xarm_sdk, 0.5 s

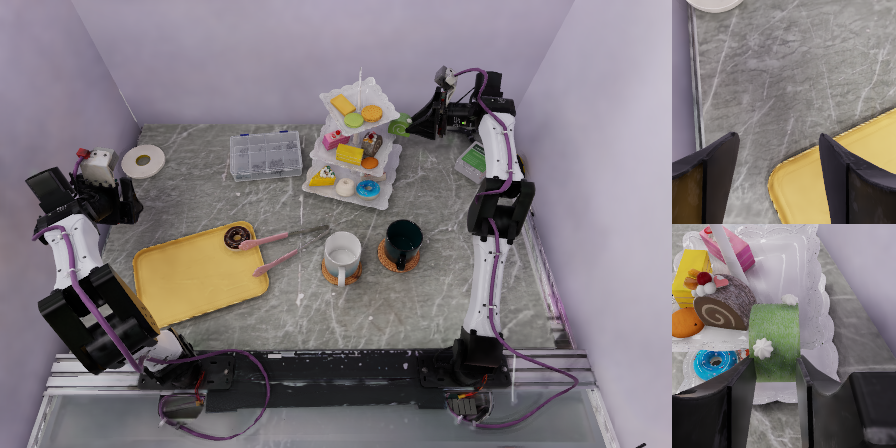R 570 -216 191, 27 94 -20, 96 -28 -7, 31. L 339 459 163, 81 -9 -58, -11 -99 0, 60. Camera -183 4 944, 52 -3 -86, -1 -100 2
right.set_servo_cartesian([569.9, -216.3, 190.5, -161.1, -77.9, 54.9])
right.set_gripper_position(291)
left.set_servo_cartesian([339.2, 458.7, 162.9, 179.5, -54.4, -5.8])
left.set_gripper_position(568)

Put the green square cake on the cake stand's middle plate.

right.set_servo_cartesian([581.2, -176.9, 182.5, -168.3, -79.2, 61.1])
right.set_gripper_position(189)
left.set_servo_cartesian([339.4, 458.6, 163.0, 179.4, -54.4, -5.8])
left.set_gripper_position(571)
